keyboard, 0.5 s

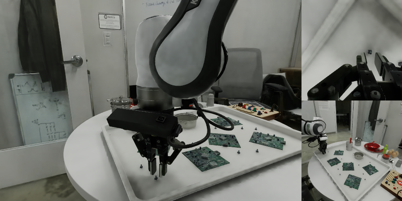R 13 276 380, 1 100 0, -88 1 48, 18. Camera 305, 0 25 97, 100 2 0

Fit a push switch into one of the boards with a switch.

> d1 f1 x1
